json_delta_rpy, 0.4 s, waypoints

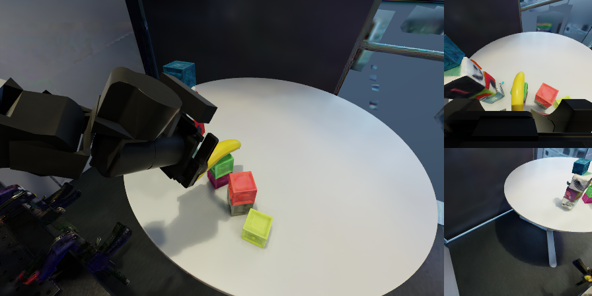R 436 -263 161, 83 -8 -55, -20 -97 -16, 56. Camera 236 -448 458, 62 36 -70, 51 -86 1

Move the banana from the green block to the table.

{"arm": {"position": {"x": 28.4, "y": 1.8, "z": -41.8}, "rotation": {"roll": 1.1, "pitch": 1.2, "yaw": -0.9}, "grip": 0.79}}
